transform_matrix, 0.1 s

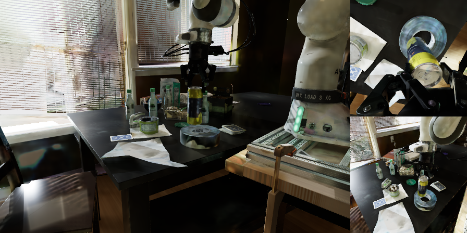R 356 143 202, -4 13 -99, -98 -21 2, 58. Camera -184 778 309, 70 -67 -24, -70 -72 0
matrix: 0.203 -0.978 -0.043 0.356 -0.969 -0.207 0.132 0.143 -0.138 0.015 -0.990 0.202; gripper: 0.058

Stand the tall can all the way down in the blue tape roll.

matrix: 0.209 -0.977 -0.032 0.335 -0.967 -0.211 0.141 0.139 -0.144 0.001 -0.990 0.200; gripper: 0.018
